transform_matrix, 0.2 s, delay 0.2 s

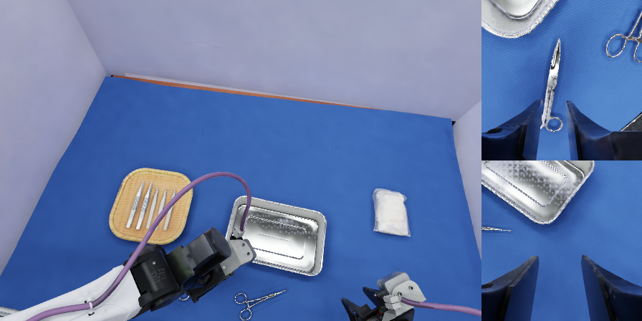R 197 -223 141, 71 46 -54, 55 -84 0, 44. L 187 81 57, 20 -32 -93, -78 -63 5, 24. Camera 143 -1 749, 45 7 -89, 17 -99 0
right matrix: 0.446 0.549 0.707 0.197 0.296 -0.836 0.462 -0.223 0.845 0.003 -0.535 0.141; gripper: 0.044
left matrix: 0.595 -0.778 0.202 0.187 -0.711 -0.627 -0.319 0.081 0.375 0.046 -0.926 0.057; gripper: 0.024

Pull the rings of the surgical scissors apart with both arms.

right matrix: 0.468 0.464 0.752 0.186 0.251 -0.886 0.390 -0.182 0.847 0.007 -0.531 0.124; gripper: 0.043
left matrix: 0.811 -0.555 0.185 0.183 -0.516 -0.828 -0.221 0.101 0.275 0.084 -0.958 0.056; gripper: 0.029
